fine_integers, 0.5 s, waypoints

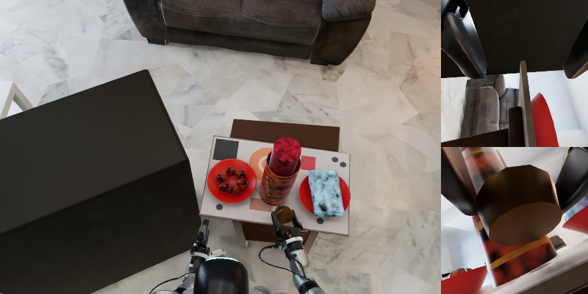R 327 -191 811, 97 25 -7, 21 -91 -35, 65. L 291 72 751, 99 -17 0, 0 0 100, 78. Camera -102 -10 2057, 48 3 -88, 3 -100 -1
32703,-19108,81127,-20317,1078,-18183,6500,29138,7198,75143,12862,10828,10887,7800

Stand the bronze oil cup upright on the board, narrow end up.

33560,-20893,79086,-20793,239,-19647,4036,29147,7202,75160,12859,10829,10889,7800
